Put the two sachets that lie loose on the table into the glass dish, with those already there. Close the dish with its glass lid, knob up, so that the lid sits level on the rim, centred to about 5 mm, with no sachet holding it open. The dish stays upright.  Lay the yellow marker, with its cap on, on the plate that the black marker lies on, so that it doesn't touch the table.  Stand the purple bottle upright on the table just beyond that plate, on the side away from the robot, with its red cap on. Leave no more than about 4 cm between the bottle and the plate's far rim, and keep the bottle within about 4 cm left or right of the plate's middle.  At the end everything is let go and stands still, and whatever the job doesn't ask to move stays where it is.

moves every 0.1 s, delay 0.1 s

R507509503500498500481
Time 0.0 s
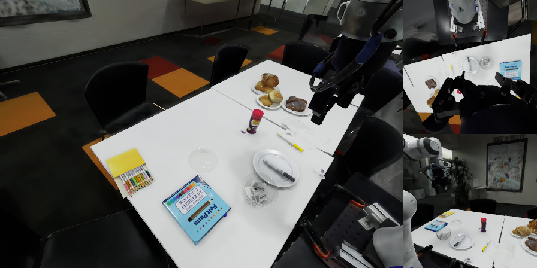C545 R576562325518598502416517449088e655472249

R513518506500497501481
R525535512499493502484
R536547517499489503494
R547558521499484504500
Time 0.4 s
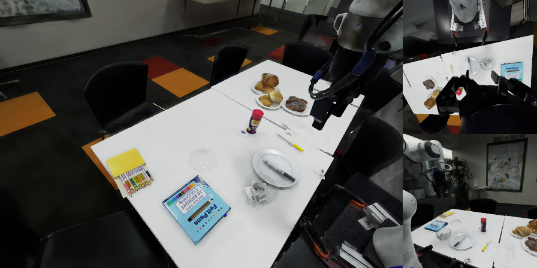C545 R579568326518598501417515446068e655472250

R553565522499480505500
R557568522499477506500
R557569521499475507500
R556569521499474507500
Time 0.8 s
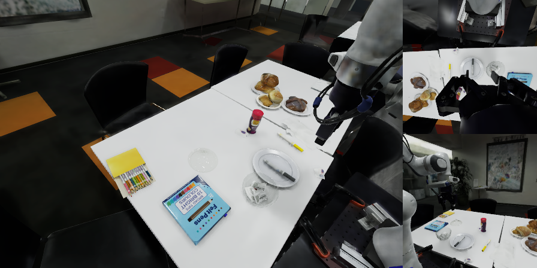C545 R593588333513599501428510431068e657471252

R555569522498473507500
R554571522498474506500
R553572523497475506500
R552574524497478504500
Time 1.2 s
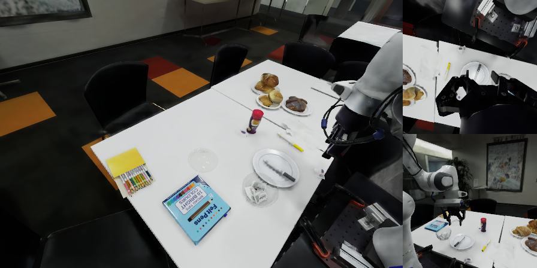C545 R609608339504600502448504415068e654470261

R552576525497480503500
R548573524498485501500
R545569523499490499500
R534557521500494497500e441526591
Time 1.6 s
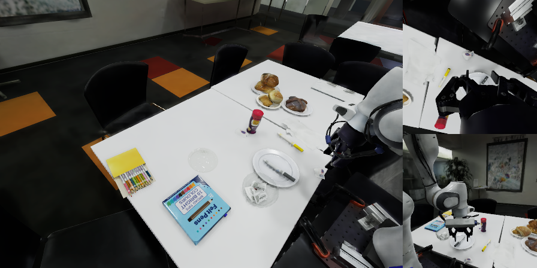C545 R623627344497600500463499407068e644469284

R526549519500495496500e456529579
R517537514500496497500e472524560
R511525510499497498500
R504513509
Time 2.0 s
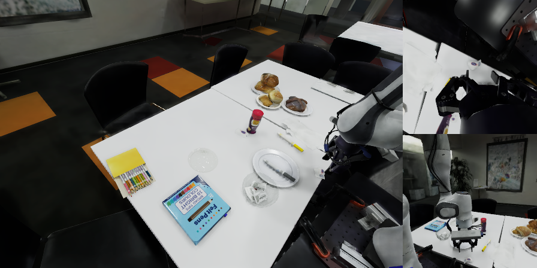C545 R630639347500600500466500406068e632474302

R501504509
R499500508
R499499506
R500499505
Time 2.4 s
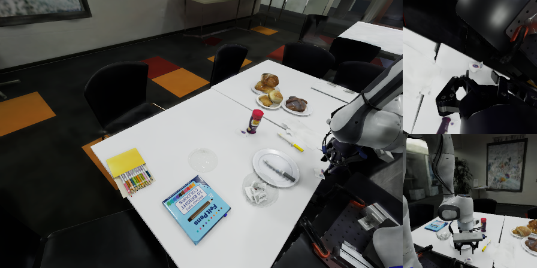C545 R631642348500600499467499405068e630476307

R501499503
hold
hold
hold
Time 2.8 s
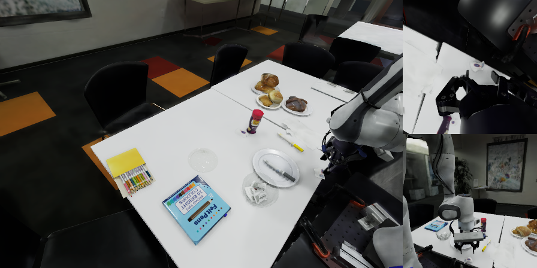C545 R631641349500600500468500405068e631476307

hold
R501503501
R501506502
R501508503
R500511503500499500500
R500512503
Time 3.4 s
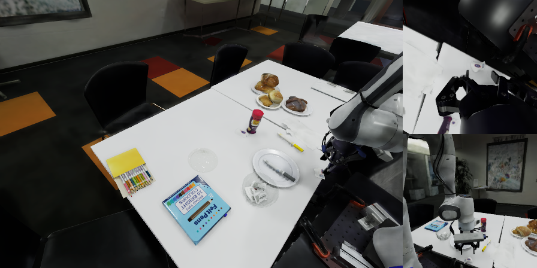C545 R631643349500600500468500405068e631477309

R500512503500498500500
R500512504
R500512504
R499511504499498500500
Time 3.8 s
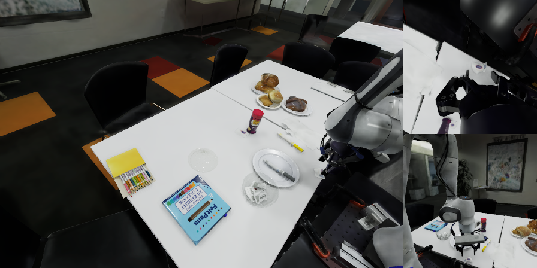C545 R631645350500600501469501405068e632479313

R499512503
R499512502
R499511501
R499512501
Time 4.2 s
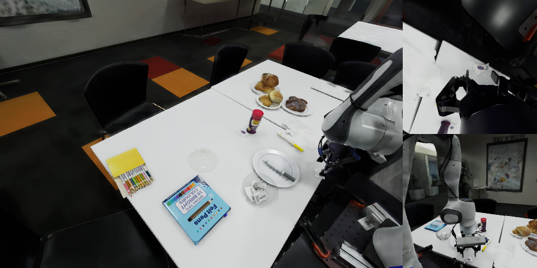C545 R632648351500600500470500405068e632481317

R499512501
R499511501
R499511500
R499510500
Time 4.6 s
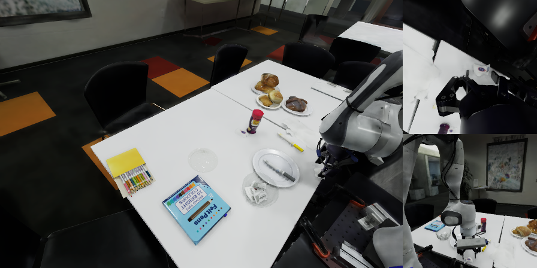C545 R632650351500600500470500405068e633483321

R498509500
R498508501
R498507501
R498506501
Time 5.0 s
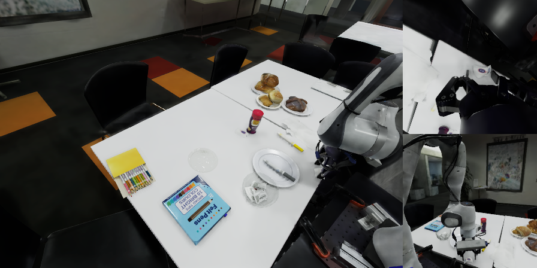C545 R632653351500600500470500405068e634485323

R498506501
R499506501
R499506500
R499506500
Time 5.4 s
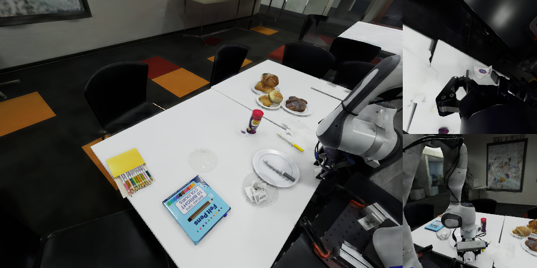C545 R632654351500600500470500405068e634487325

R500500500500500500500
hold
hold
hold
R500500500500500500472
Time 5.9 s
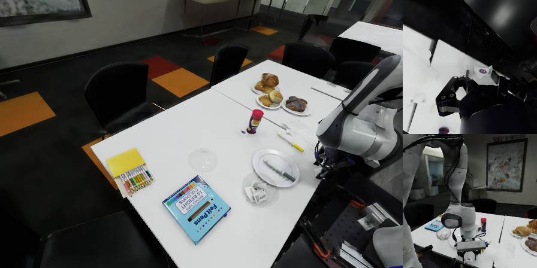C545 R632654351500600500470500405069e635487325

R500500500500500500472
R500501500500500500475
R500500500
R500500500500500500507
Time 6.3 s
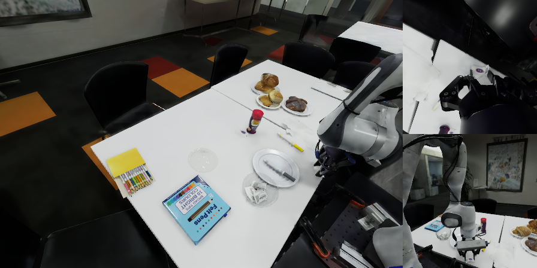C545 R632653352500600501470501405048e635486324

R500499500500500500507
R500498499500500500507
hold
hold
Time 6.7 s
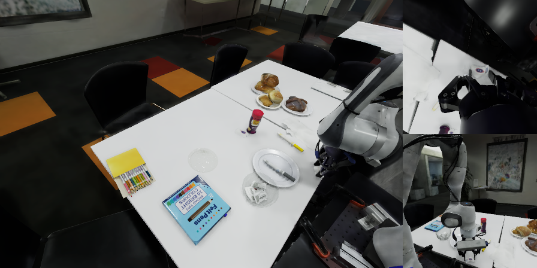C545 R632653352500600501470501405055e635486324

R500498499500500500486
R500498499500500500486
R500498499500500500489
R500498499500500500492
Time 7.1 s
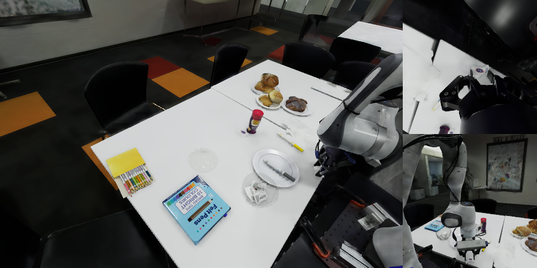C545 R632653352500600501470501405048e635486324

R500498499500500500493
R500498499500500500493
hold
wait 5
R495490498
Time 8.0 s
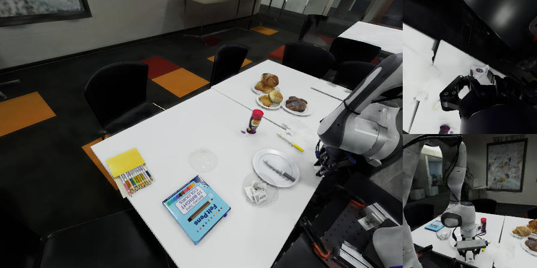C545 R632652352500600501470501405048e634485322

R491480496
R477467491
R463457486
R446450478
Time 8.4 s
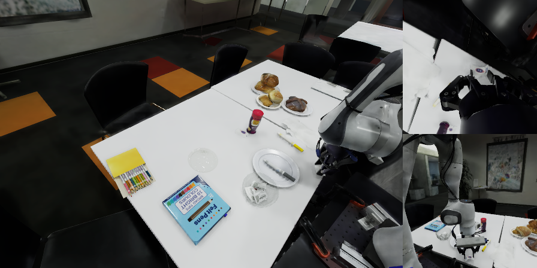C545 R630648351501600501471501404048e631482317

R433446471e514462414
R426447464e542466424
R422446459e557472433
R418445456499503501490e561478440
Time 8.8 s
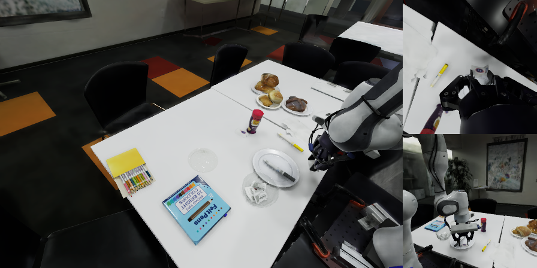C545 R614637347501600501473501404048e628473298

R414443455499503501490e557483446
R410446456500503501490e545489456
R414452460
R421471468
